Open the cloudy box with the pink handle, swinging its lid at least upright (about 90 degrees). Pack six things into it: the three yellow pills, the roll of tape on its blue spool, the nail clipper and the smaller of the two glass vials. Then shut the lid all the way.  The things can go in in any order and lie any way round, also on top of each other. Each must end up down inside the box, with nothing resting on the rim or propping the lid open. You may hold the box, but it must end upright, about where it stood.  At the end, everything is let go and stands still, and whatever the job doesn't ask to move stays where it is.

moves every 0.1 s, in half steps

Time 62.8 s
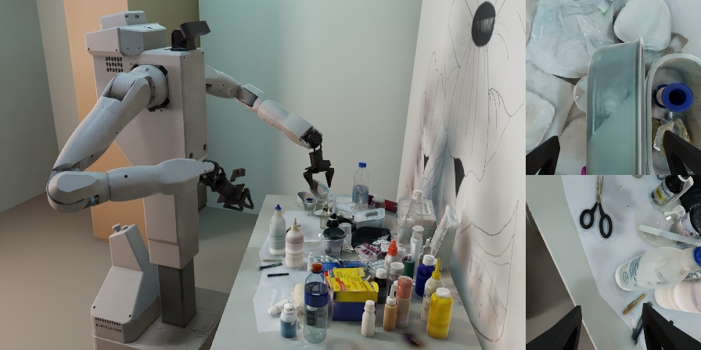C520 R489678650558574534576465446048e357641591 L565703760514589457404501471081e479622852

L471500495
L465486491
L465476495
L471472502
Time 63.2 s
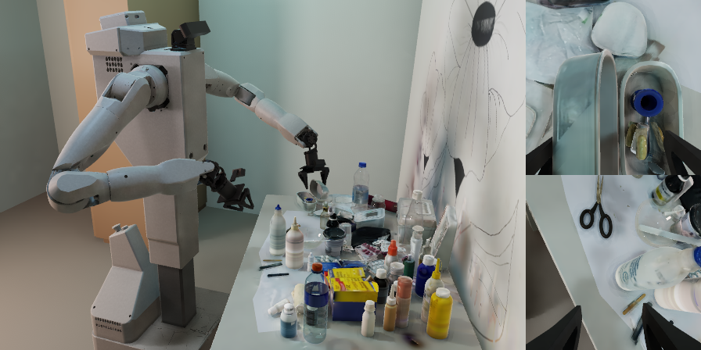C520 R489678650558574534576465446048e357641591 L559700757514589456404501472081e477621854

L465476497
L459482493
L452488491
L446490491
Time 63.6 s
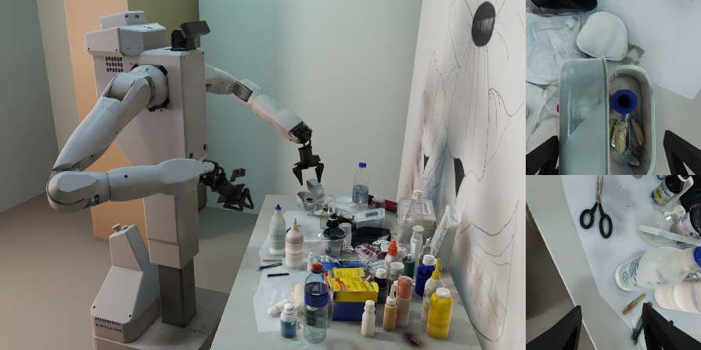C520 R489678650558574534576465446048e357641591 L552695755515589456404502471081e475617857

L442500491
L439508490
L445520489
L446526491
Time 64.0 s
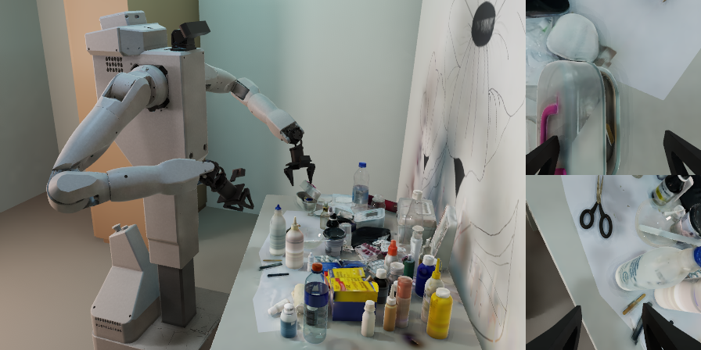C520 R489678650558574534576465446048e357641591 L543696752515589456404502472081e472616859

L458530494e497498503
L462532494
L478522499
L496510499
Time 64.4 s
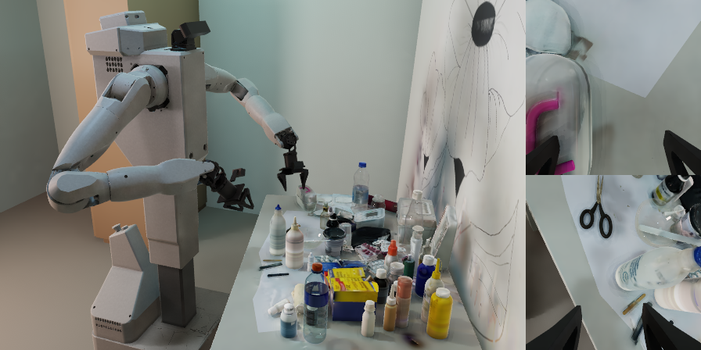C520 R489678650558574534576465446048e357641591 L536701751513589456404500472081e472616860

L494510500
L492510501
L494508502
L494506502
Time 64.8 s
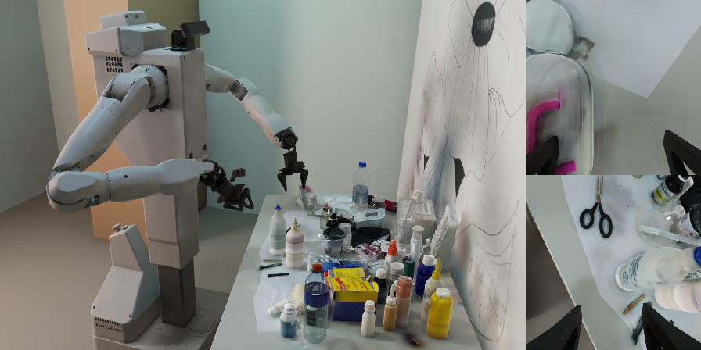C520 R489678650558574534576465446048e357641591 L536702751514589456404501472081e471616860

L494506502
L495506504
L494506502
L496506501
L496506501
L496504501
L496504499
L496504499
L496502501
L496502501
L496502501
L496486501
L498468501
L499444504496498499500
L509424507489494493500
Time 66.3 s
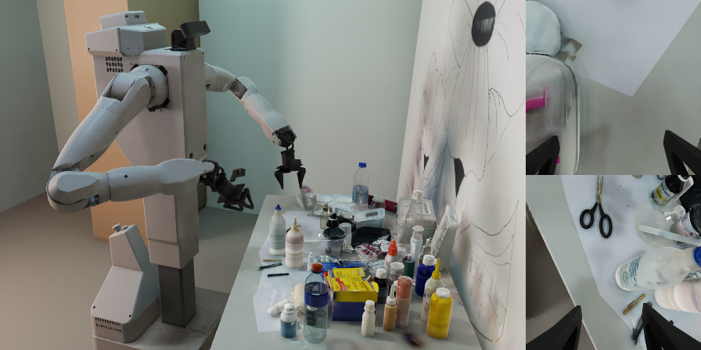C520 R489678650558574534576465446048e357641591 L533697751512588454404498471081e470612862

L520426521478488485500
L517442530471484483500
L505462539474484486500
L502466535476484487500
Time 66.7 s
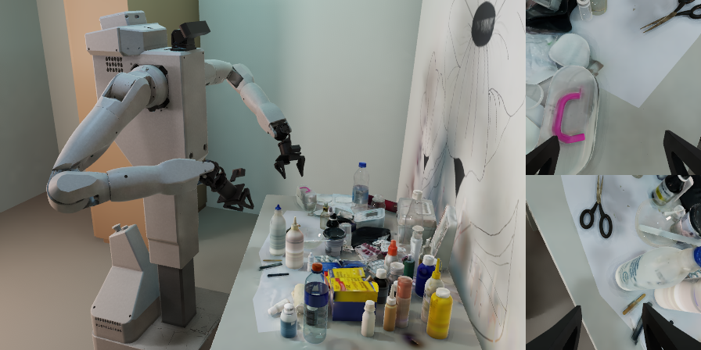C520 R489678650558574534576465446048e357641591 L535687755525576440408500461081e466598868

L508466523479488488500
L508474516487492492500
L512480511491494493500
L510480503492496494500
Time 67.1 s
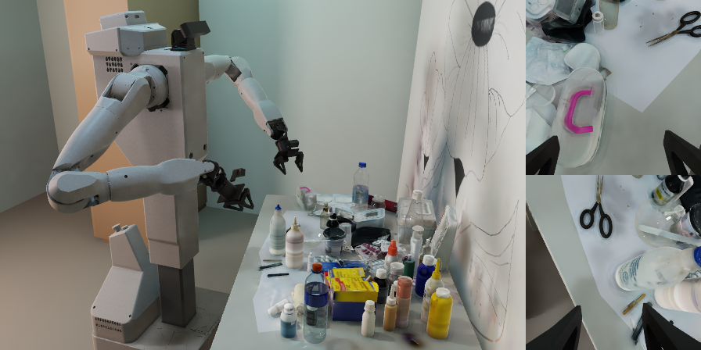C520 R489678650558574534576465446048e357641591 L535684759531569434410499456081e463591871

L508484499496498495500
L508486499
L513486500
L513486500
L512486498
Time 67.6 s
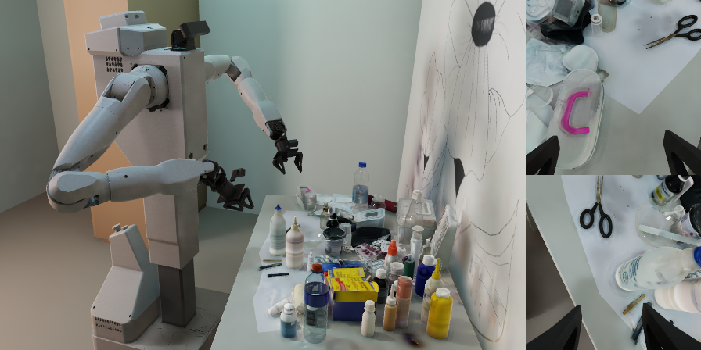C520 R489678650558574534576465446048e357641591 L534684758531568434410499456081e463590871

L513486500
L510490499
L508492497
L506494498
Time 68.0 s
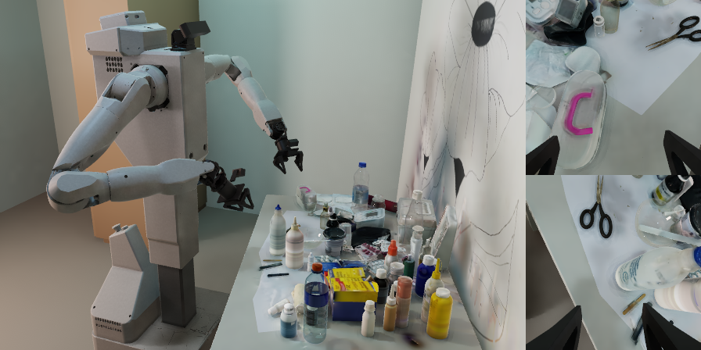C520 R489678650558574534576465446048e357641591 L535683758532568434410500456081e463590871

L504496499
hold
hold
hold
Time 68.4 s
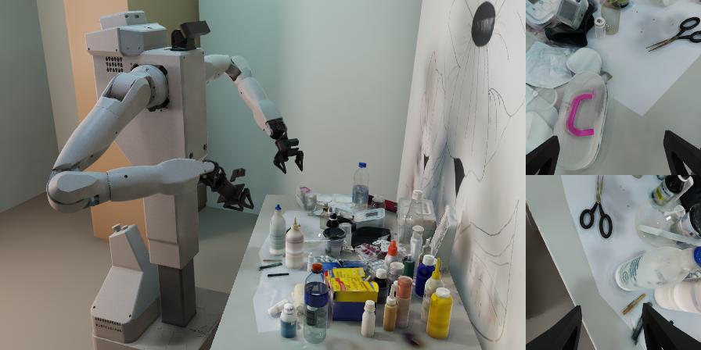C520 R489678650558574534576465446048e357641591 L535683758533567434410500456081e463590871

hold
hold
hold
hold
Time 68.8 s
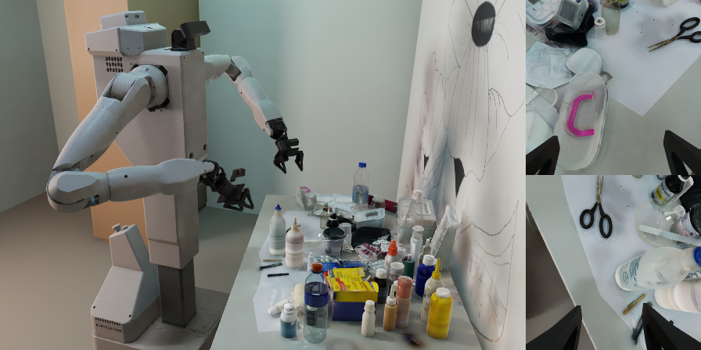C520 R489678650558574534576465446048e357641591 L535682758533567434410500456081e463590871

hold
hold
hold
hold
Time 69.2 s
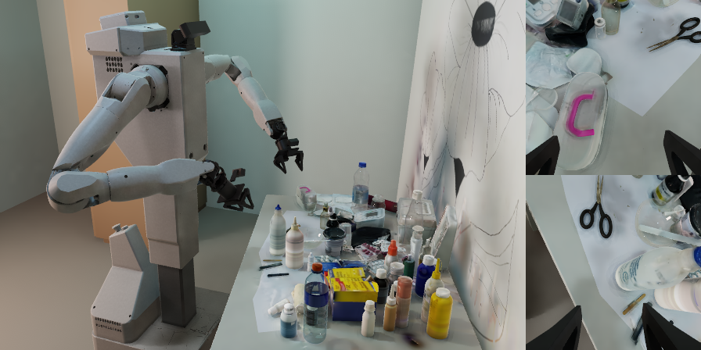C520 R489678650558574534576465446048e357641591 L535682758533567434410500456081e463590871

done
